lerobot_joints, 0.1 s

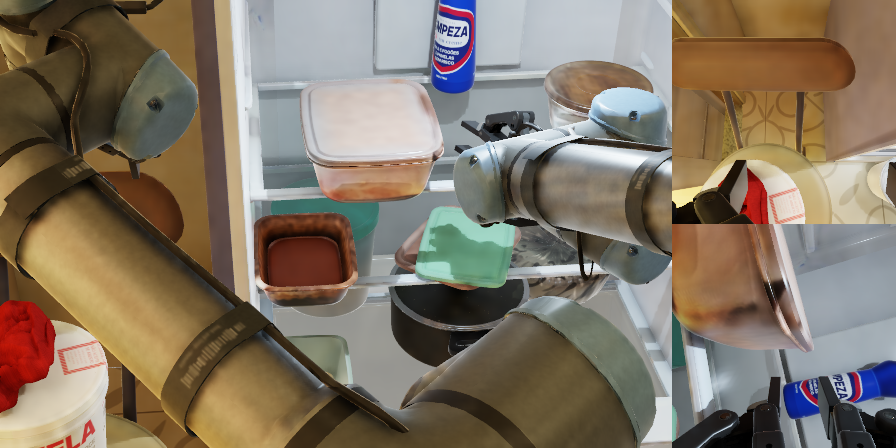R joints -72 -86 -119 -159 -96 105, 586 -145 401, 91 42 -7, 18 -22 96, 27. L joints -46 -53 -111 -84 71 41, 369 285 512, 47 1 -88, -1 -100 -2, 88. Camera -576 120 1096, 82 -7 -57, -8 -100 0
{"right_j1.pos": -71.5, "right_j2.pos": -86.0, "right_j3.pos": -119.0, "right_j4.pos": -159.1, "right_j5.pos": -96.3, "right_j6.pos": 104.7, "right_grip.pos": 31, "left_j1.pos": -45.6, "left_j2.pos": -52.6, "left_j3.pos": -111.2, "left_j4.pos": -84.5, "left_j5.pos": 71.3, "left_j6.pos": 40.6, "left_grip.pos": 100}

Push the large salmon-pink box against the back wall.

{"right_j1.pos": -70.9, "right_j2.pos": -89.8, "right_j3.pos": -115.6, "right_j4.pos": -158.8, "right_j5.pos": -95.6, "right_j6.pos": 104.8, "right_grip.pos": 0, "left_j1.pos": -45.6, "left_j2.pos": -52.6, "left_j3.pos": -111.2, "left_j4.pos": -84.5, "left_j5.pos": 71.3, "left_j6.pos": 40.6, "left_grip.pos": 100}
